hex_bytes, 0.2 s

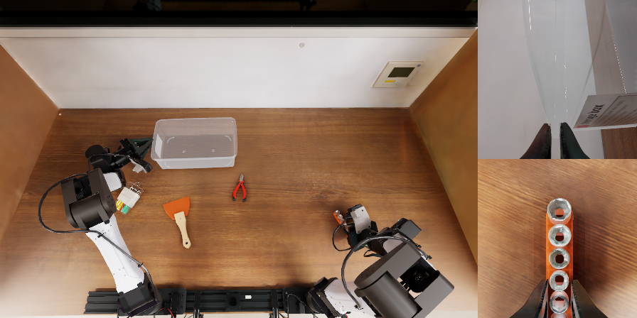R 383 880 198, -24 83 51, 92 2 40, 17. L -328 797 500, 78 0 63, 1 100 -2, 8. Camera 896, 1 88 47, 100 -1 0

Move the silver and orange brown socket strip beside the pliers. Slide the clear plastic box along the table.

800800800800800800FFF7F17F5807800800800FFF
